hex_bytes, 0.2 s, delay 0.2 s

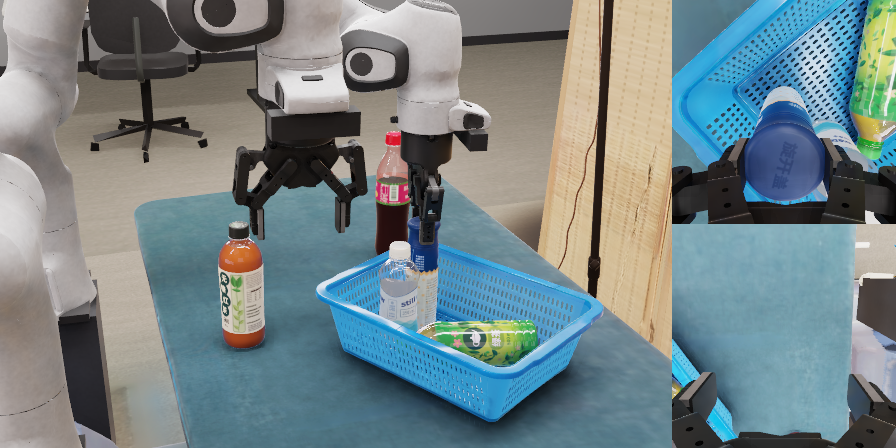R -41 382 902, -2 100 1, -97 -1 -24, 85. L 130 508 1210, 0 100 0, 13 0 -99, 44. Camera 684, 0 38 92, 100 0 0

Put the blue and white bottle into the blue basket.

8008008008008008000047FF8007EB8008008003EB
